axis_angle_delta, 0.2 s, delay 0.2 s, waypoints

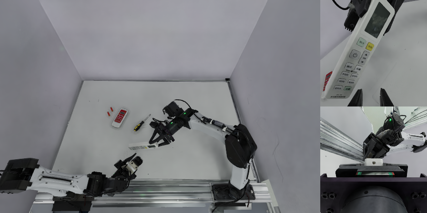R 185 2 208, -58 77 -26, 14 41 90, 35. L 134 88 157, 82 -49 -31, -58 -69 -44, 25. Camera -116 -25 964, 56 -1 -83, -1 -100 0

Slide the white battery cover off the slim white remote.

right position: 1.2 -1.3 -1.7; rotation: 0.36 -0.88 0.29 23.0; gripper: 0.0
left position: 0.7 0.2 -1.1; rotation: -0.56 0.75 0.34 24.7; gripper: 2.4
